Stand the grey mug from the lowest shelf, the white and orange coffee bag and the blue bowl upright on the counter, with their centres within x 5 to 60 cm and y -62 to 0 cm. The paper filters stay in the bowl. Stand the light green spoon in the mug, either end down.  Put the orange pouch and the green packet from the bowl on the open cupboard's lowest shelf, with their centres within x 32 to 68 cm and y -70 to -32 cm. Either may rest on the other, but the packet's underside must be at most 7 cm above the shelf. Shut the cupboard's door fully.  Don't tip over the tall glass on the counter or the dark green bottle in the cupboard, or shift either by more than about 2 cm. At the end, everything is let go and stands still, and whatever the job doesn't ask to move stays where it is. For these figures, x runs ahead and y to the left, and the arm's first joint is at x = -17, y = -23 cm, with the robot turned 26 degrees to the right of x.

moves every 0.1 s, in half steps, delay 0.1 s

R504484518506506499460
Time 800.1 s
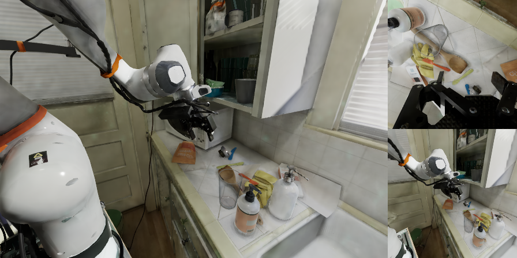C522 R512572388533594505426523563089e418463304

R508468535512514499460
R514436569522526498460
R519412599530536497460
R521392620536544496468
R526386630540548496477
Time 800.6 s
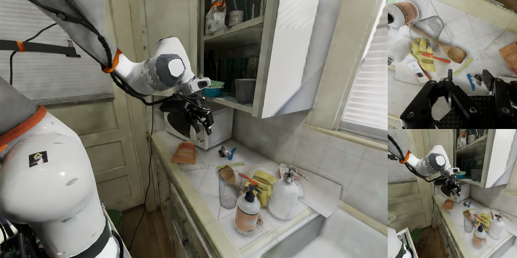C522 R513564397536593511434517574055e418463305

R530384631540550498486
R534386631540552498495
R534386631540552498500
R537386633540552500500
R539386633540552498500
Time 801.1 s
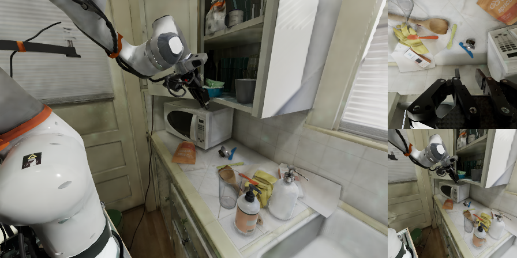C522 R516544417544587522457499590036e419463310

R541384632538552498500
R542390624536550498500
R539394618534548498500
R537414597528540499500
R532432577522532500500
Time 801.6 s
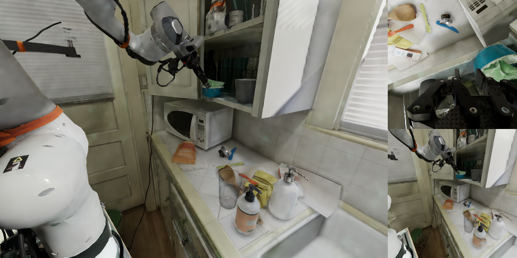C522 R521522442555578529488473596036e425462320

R527458549512520501500
R521476528506512501500
R518486514502508500500
R513490507
R510490503
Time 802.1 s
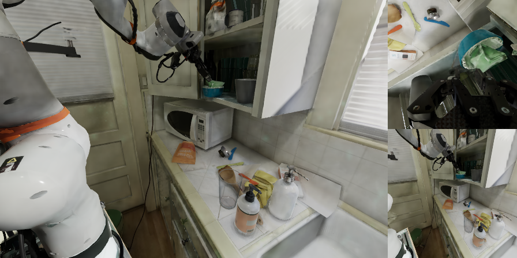C522 R523516450557576530497466594036e430463325

R508490501
R506492501
R506494501
hold
hold
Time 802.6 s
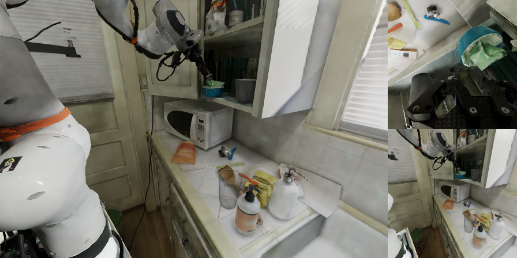C522 R524515450558576528499466594036e431463325

hold
hold
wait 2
R511520505
R523538512
R534558518
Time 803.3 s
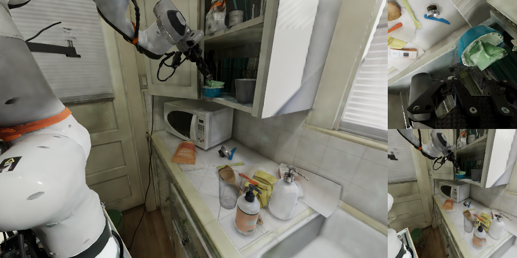C522 R525516450559576528499466594036e432463326

R539570526
R532568531
R522564532504496504500
R509554531504496502500
R501544530504496502500
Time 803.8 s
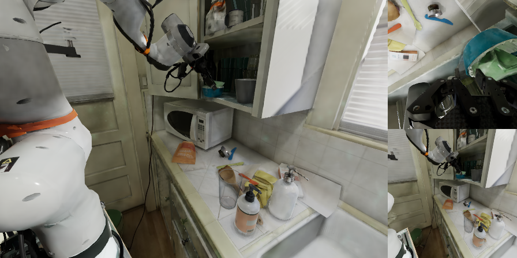C522 R531527452559577526500468595036e440463329

R499528524504496500500
R498514518504496502500
R497504512
R497500510
R497500508
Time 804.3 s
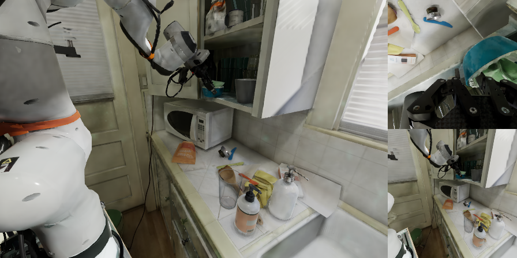C522 R531532455558577526500468595036e444464331

R497500508
R497502506
R498504502
R498504500
hold
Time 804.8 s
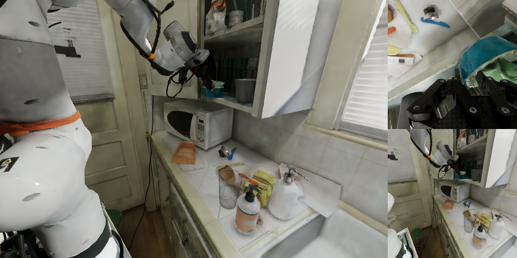C522 R531532456558576528499466594036e444464331

R500502496
R500502496
R500502496
R500502496
R500502496
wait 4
R498498498
R498498498
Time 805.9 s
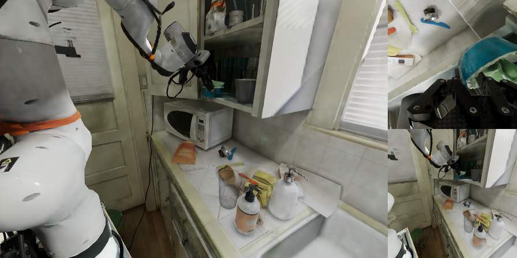C522 R531533456557577529498466594036e444464331

R498498498
R498496498
R498496498
hold
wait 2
R500502498500500498464
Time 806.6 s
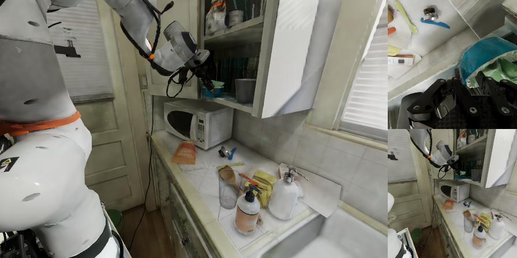C522 R531532456558577529498466594036e444464331

R500502498500500500464
R500502500500500500466
R500500502500500500476
R500500502502500500485
R500500502502500500491
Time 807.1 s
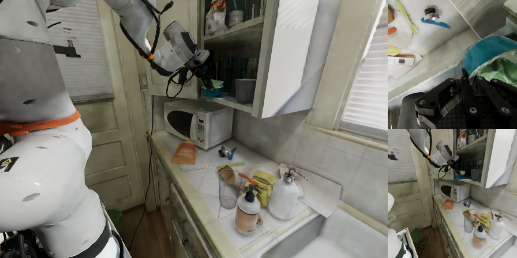C522 R531533455558577528498466594010e444464331

R500498502500500500491
R500498502500502500491
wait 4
R498490498
R495482494
R495474492
R493470489
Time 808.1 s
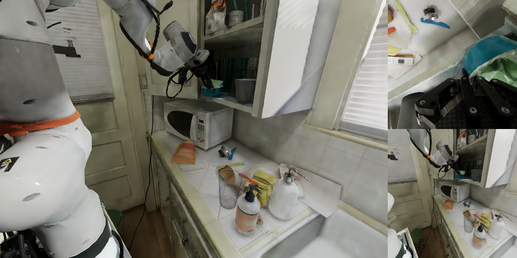C522 R531532456558576529498466594010e443464331

R495476490
R497484492
R499492494
R502498496
R502500496
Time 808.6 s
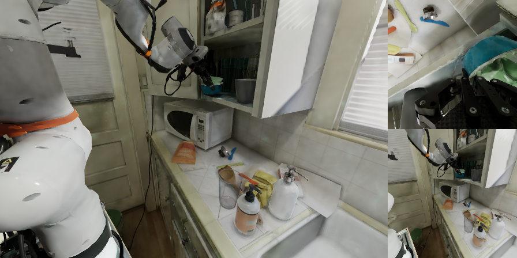C522 R530528455559576529499465594010e441464330

hold
hold
hold
hold
hold
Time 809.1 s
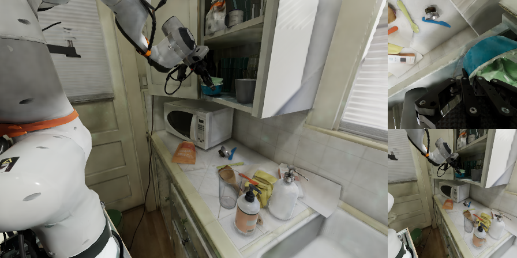C522 R530529454558577528499466594010e441464330

hold
hold
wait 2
R480500484
R460500466
R424498430
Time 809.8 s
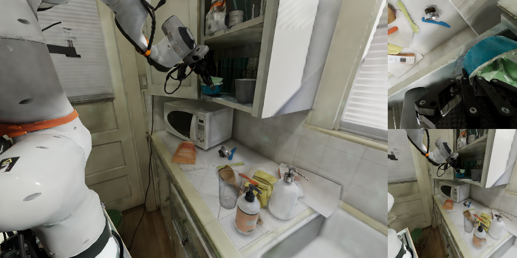C522 R529528454557577528499466594010e439464329

R394496399
R373494371501500494491
R363492354501500492491
R364520376503496490491
R369552404503490490491
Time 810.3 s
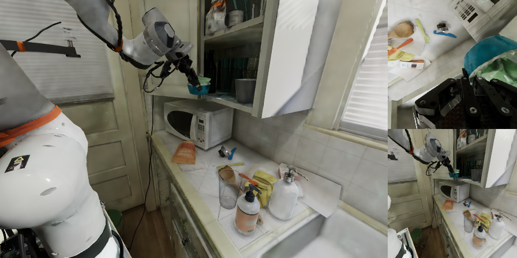C522 R509527441555579528498467594010e421463319

R398596471503482492491
R431628528503476494491
R455648571504474498491
R468658598504474500491
R474656611502474502491
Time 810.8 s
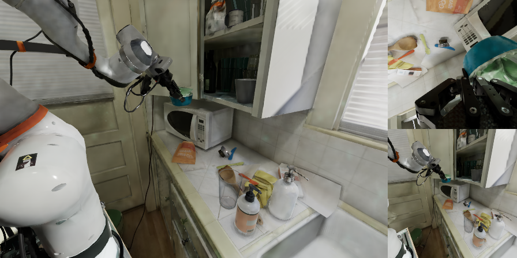C522 R490543439554576536484468593010e409466313

R472650616504474504491
R473622606505476508491
R474592595507480509491
R478560579509484509491
R481540566511488509491
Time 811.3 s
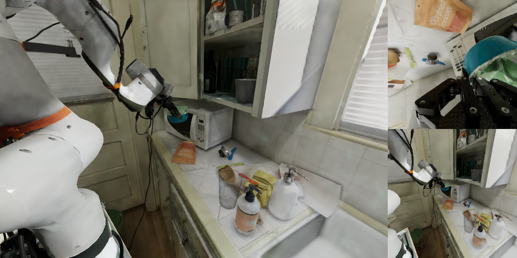C522 R486567453551576540471471591010e421465332

R478534561511488509491
R478538557509488507491
R469568570506482503491
R467596584504478502491
R465628602502474498491
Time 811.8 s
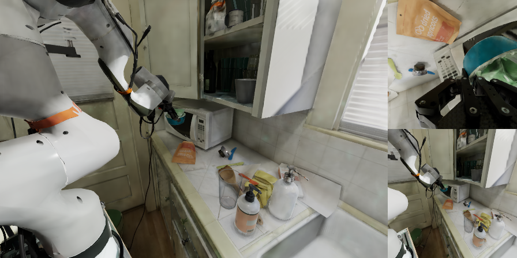C522 R481575465543577547465466587010e427469344

R466650614502472496491
R465662622502470496491
R464664629504470498491
R472656612504474500491
R480646593504480502491
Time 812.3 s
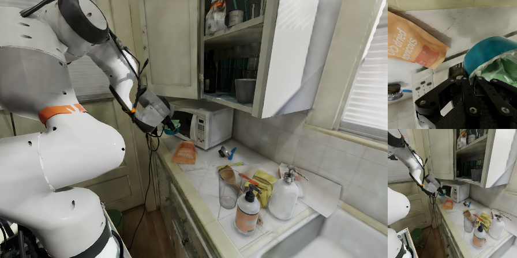C522 R474597480536577552451468581010e421483365

R489622564506486501491
R493600545506490503491
R493572531506494503491
R494552523507496505491
R494530519507498507491
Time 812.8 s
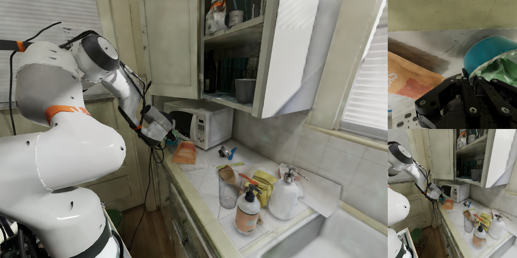C522 R472620489534577554444470578010e418502381

R494514517507498507491
R494506515507498509491
R495506511507500509491
R495506509507500509491
R495506509507500509491
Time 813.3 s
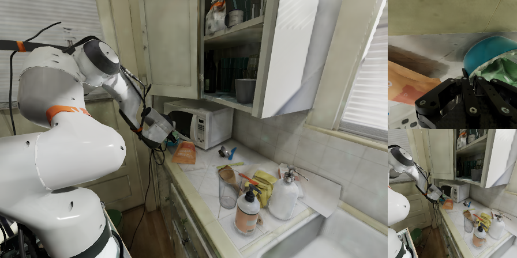C522 R472622490534577555444470577010e417505382

R495506507505500508491
R497506506
R496502504
R496502502
hold
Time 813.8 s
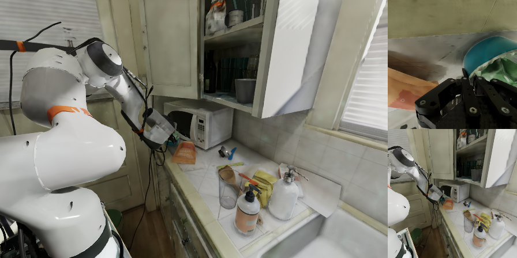C522 R472623492531576557445466576010e419506383

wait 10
R502500496
R502500496
R502500496
R502500496
R502500496500500500527
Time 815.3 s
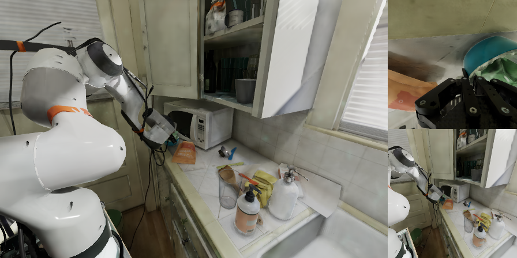C522 R471623492531576557445466576010e419506383

R502500496500500500527
R502500496500500500527
R502500498500500500518
R500496500500500500509
R500496500
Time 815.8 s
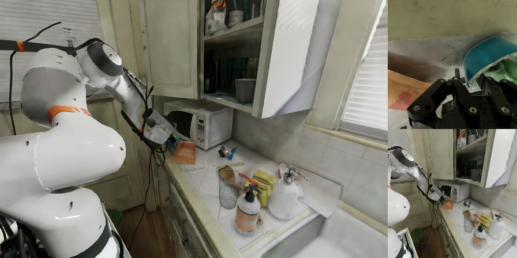C522 R471624491531576557444466576037e419506384

R500496500
R500496500
hold
hold
hold
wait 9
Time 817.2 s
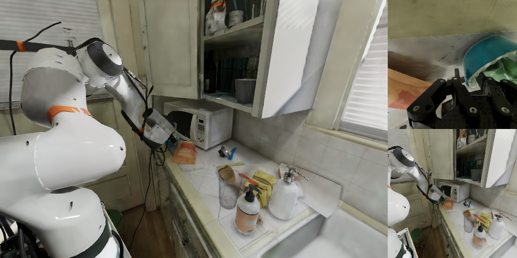C522 R472623492531576557445466576037e419505383

hold
R503478492
R508456485
R513424474496500496500
R518400466491498495500
R511422457470492479500
R499452450448486467500
R485484451433482459500
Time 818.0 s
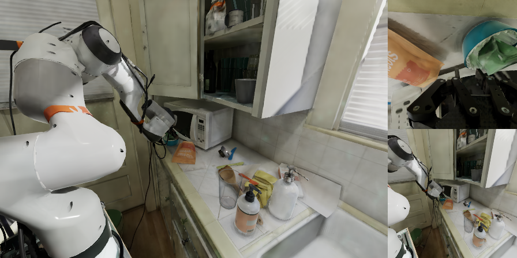C522 R474612488535578552441475577037e422495377

R477502456427478456500
R480510466425476454500
R487518473424476452500
R490524479422478452500e436560537
R490530483422478450500e417584547
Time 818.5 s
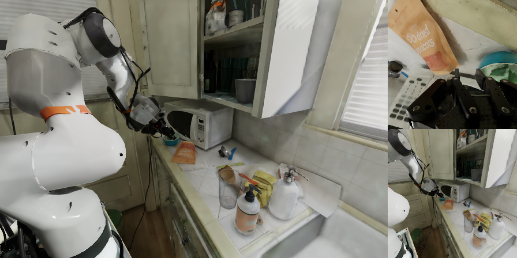C522 R470611477554582520432528568037e423489372

R485536488422478448500
R481540492422476446500
R483538496426478448500
R488536497428480451500e413642550
R490532503441484460500e424630538
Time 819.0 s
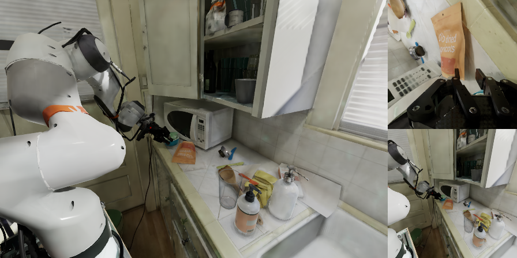C522 R467614470576564493441574532037e410500377

R493526507452488467500
R494520515469492477500
R498514516483498488500
R500510516491500495500
R501506512
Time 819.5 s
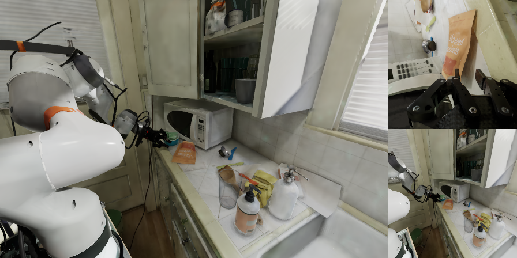C522 R465617469587548486453588509037e401513381

R499506508
R497510506
R497510506
R499510506
R500508504
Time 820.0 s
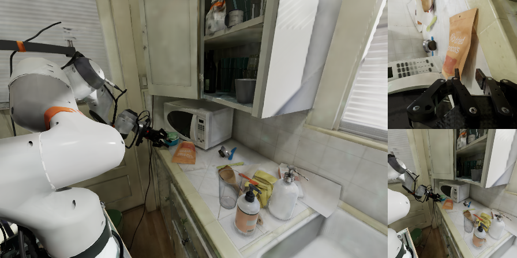C522 R465617470587547485453588508037e401515382

hold
hold
hold
R500496498
R500496498
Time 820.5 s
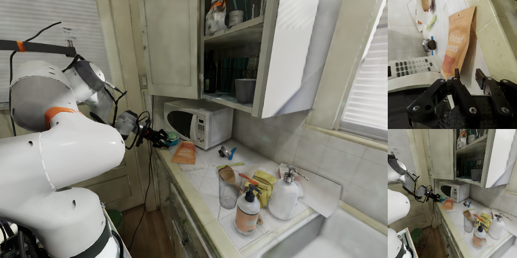C522 R466618471587547485454588507037e401518382

R500498496
R500498496
R498498496
R498498496
R498498496
R500498496
R500498496
R500500496
R500500496
R500502496
R500502496
R500502496
R500502496
hold
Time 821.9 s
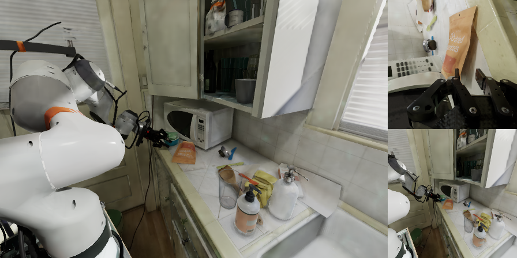C522 R466618470587547484454588508037e401517382

hold
hold
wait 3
R516510498502500500508
R532518495502498500508
R546524493502498500507
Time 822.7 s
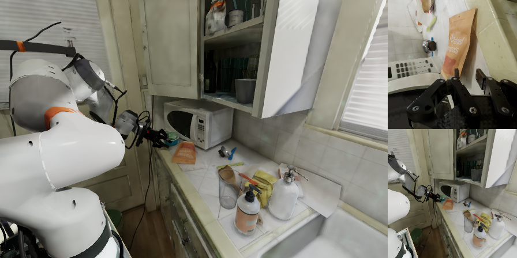C522 R466618469587547484453588507041e401517382

R558526494
R560520497e501512506
R560512499504496496500e498512504
R559508502504496496500
R555510502502496496500
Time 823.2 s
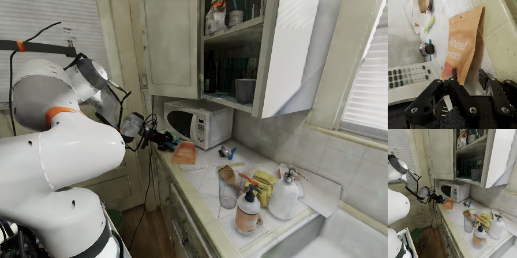C522 R475622467586549483452587508045e403516383

R551510505502496496500
R549510505502496496500
R537508508502494496500
R525504511499494494500
R516502514499494494500
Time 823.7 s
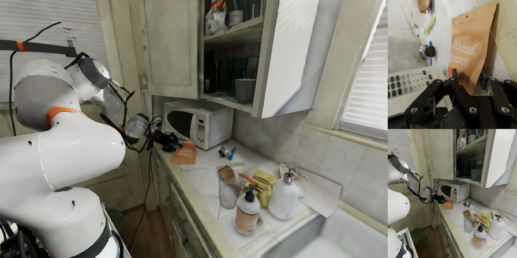C522 R482623465585549483451587509045e405516384

R510500517499494494500
R510500517501494494500
R510500517501494494500
R510500517501494494500
R507500513499496494500
R503498512499496494500
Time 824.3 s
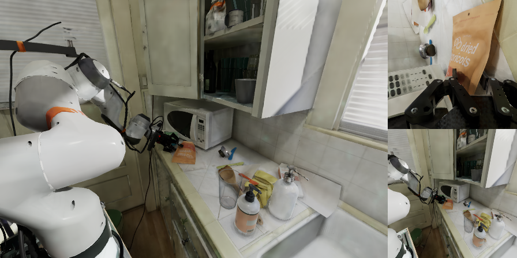C522 R484624465586549484452587508045e405517384

R499498508
R497496506
hold
hold
R502498498
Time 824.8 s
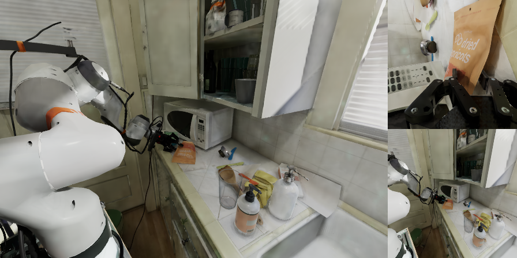C522 R484624467587547486454588507045e404519384

R504498496
R502500496
R502500496
R500500496
R500500496
R500500496
R500502496
R500502496
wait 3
R500502498500502502460
R500502498500502502460
R498502498500502502460
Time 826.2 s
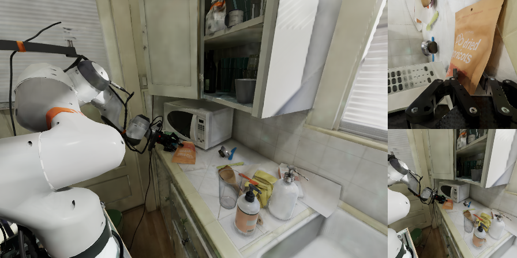C522 R484623467588546485454589507043e404519384

R498504500502500502466
R494510503502498504474
R492516503503498506477
R492520501503498506480
R492520501503498506481
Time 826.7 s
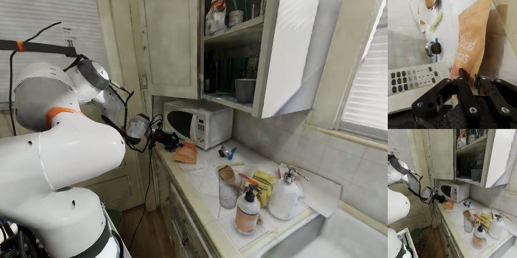C522 R485621467588544484456590507020e404518384

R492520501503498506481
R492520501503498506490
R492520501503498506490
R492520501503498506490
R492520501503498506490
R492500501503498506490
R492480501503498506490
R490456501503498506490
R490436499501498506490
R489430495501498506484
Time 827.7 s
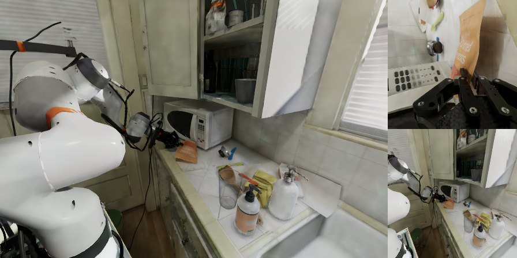C522 R485618467588545484456589508014e404516383

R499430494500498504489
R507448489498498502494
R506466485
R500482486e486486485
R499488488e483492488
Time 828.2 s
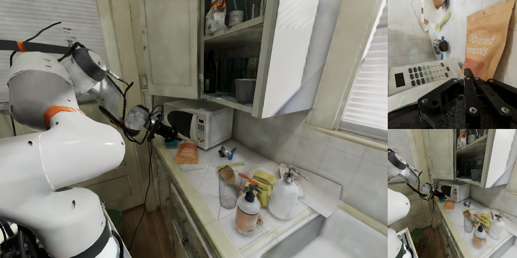C522 R484609468587548485453588508000e405510381

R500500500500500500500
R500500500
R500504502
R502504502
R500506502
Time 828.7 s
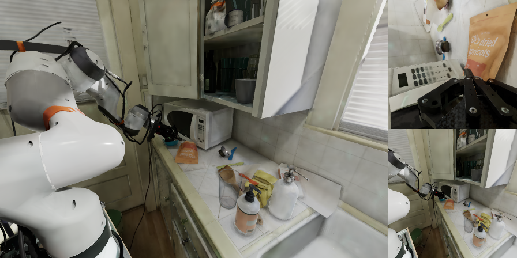C522 R484608467587546485454589508000e404509380

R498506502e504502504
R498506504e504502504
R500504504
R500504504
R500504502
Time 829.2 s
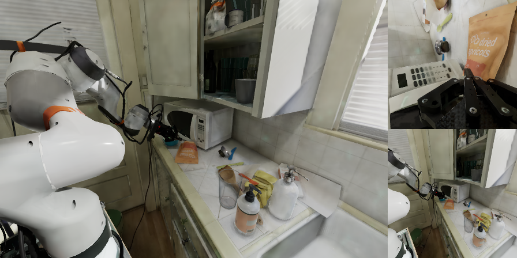C522 R484608467587547485454588508000e404509380

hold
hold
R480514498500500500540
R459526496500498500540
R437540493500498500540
